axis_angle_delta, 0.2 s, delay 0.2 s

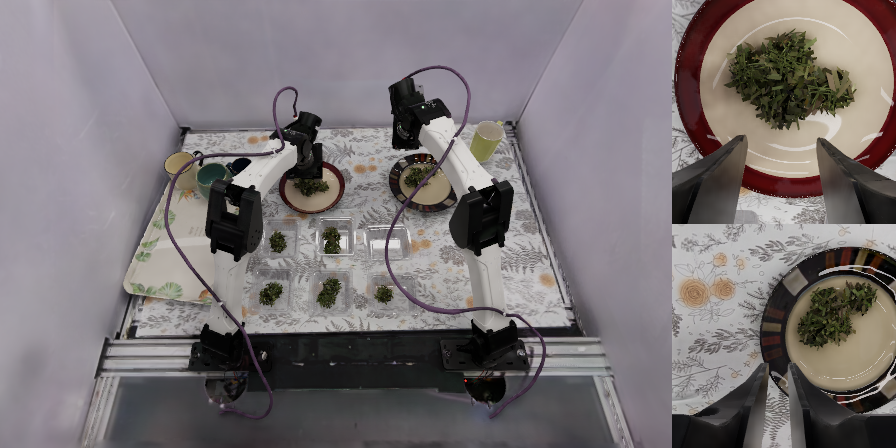R 525 -140 176, 62 -6 -78, -9 -100 1, 13. L 489 135 83, 47 0 -88, -1 -100 0, 48. Camera -183 28 944, 51 2 -86, 0 -100 -2

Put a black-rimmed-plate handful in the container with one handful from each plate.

right position: -0.4 0.9 -2.2; rotation: 0.00 0.79 0.61 4.7; gripper: 1.2
left position: 0.0 0.1 0.0; rotation: 0.13 0.17 0.98 0.3
